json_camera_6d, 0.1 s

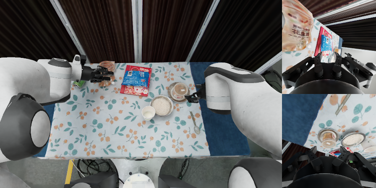R 273 -14 826, -38 -7 92, -75 60 -27, 85. L -175 -98 848, 83 5 56, 53 -43 -74, 45. Camera 878, 1 -39 -92
{"right": {"position": [0.273, -0.014, 0.826], "rotation": [0.536, 0.795, 0.284, -0.752, 0.602, -0.268], "gripper": 0.085}, "left": {"position": [-0.175, -0.098, 0.848], "rotation": [-0.204, -0.903, 0.377, 0.526, -0.426, -0.736], "gripper": 0.045}}

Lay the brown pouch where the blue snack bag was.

{"right": {"position": [0.273, -0.014, 0.826], "rotation": [0.536, 0.795, 0.284, -0.752, 0.602, -0.268], "gripper": 0.085}, "left": {"position": [-0.171, -0.089, 0.857], "rotation": [-0.197, -0.900, 0.389, 0.526, -0.432, -0.732], "gripper": 0.045}}
